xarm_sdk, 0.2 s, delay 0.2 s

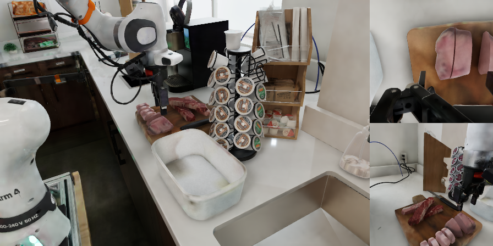R 434 211 121, -4 -2 -100, 10 99 -2, 78. Camera 199 -550 512, 34 80 -50, 90 -43 -8
arm.set_servo_cartesian([434.0, 210.9, 120.8, -178.6, -2.0, 174.0])
arm.set_gripper_position(755)

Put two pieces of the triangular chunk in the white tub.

arm.set_servo_cartesian([419.3, 217.2, 122.3, -179.6, 0.1, 174.4])
arm.set_gripper_position(761)
